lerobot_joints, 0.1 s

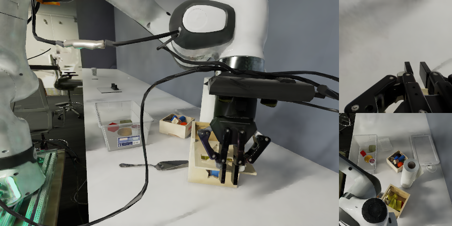R joints -24 16 -16 -107 -14 123 -88, 452 -439 136, -15 -23 -96, -83 55 0, 18. Camera 217 -640 351, 43 85 -31, 90 -44 4
{"j1.pos": -24.0, "j2.pos": 15.6, "j3.pos": -16.1, "j4.pos": -106.6, "j5.pos": -13.9, "j6.pos": 123.4, "j7.pos": -87.5, "grip.pos": 21}

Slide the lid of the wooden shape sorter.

{"j1.pos": -23.7, "j2.pos": 15.1, "j3.pos": -16.3, "j4.pos": -106.9, "j5.pos": -13.9, "j6.pos": 123.3, "j7.pos": -87.6, "grip.pos": 21}
